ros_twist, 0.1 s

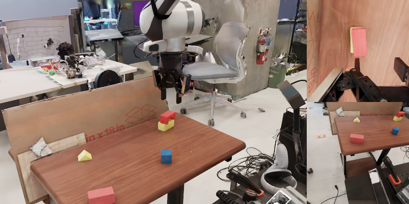R 644 -131 126, -2 -2 -100, -97 -24 3, 59. Camera -55 485 484, 74 -57 -37, -61 -79 0

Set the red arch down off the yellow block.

twist: {linear: {x: 0.019, y: -0.011, z: -0.018}, angular: {x: -0.02, y: -0.01, z: 0.10}}
gripper: {position: 0.060}
